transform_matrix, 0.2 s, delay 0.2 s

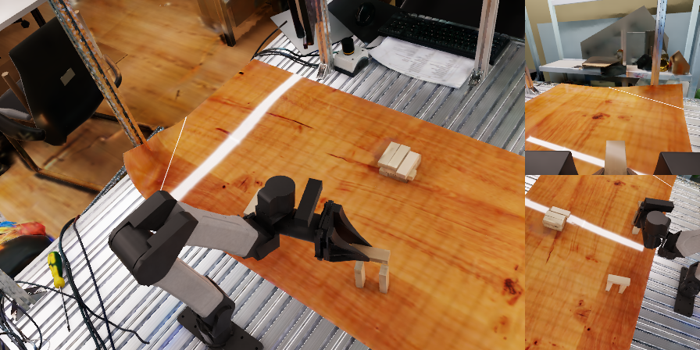R 271 -192 121, 32 -94 -10, -95 -32 -3, 21. Camera -165 -516 1002, 41 53 -74, 63 -76 -19
matrix: 0.005 -0.946 0.323 0.271 -0.102 -0.322 -0.941 -0.192 0.995 -0.028 -0.098 0.121; gripper: 0.021

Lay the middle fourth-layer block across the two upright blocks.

matrix: 0.048 -0.944 0.327 0.265 -0.118 -0.330 -0.937 -0.191 0.992 0.007 -0.127 0.105; gripper: 0.014
